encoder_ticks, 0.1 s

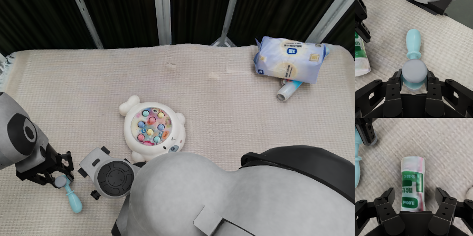R joints 50 23 7 -143 -19 184 -23, 254 215 35, 11 29 -95, 80 -59 -9, 68. L joints -3 6 28 -156 -7 132 133, 240 359 47, -42 -25 -87, -55 84 2, 34. Camera 153 -8 844, 37 3 -93, 6 -100 0
2613,2310,2129,417,1834,4146,1783,68,2015,2115,2367,269,1966,3551,3564,34

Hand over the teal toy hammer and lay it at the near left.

2626,2326,2118,426,1834,4155,1786,28,2017,2111,2368,267,1964,3553,3563,74
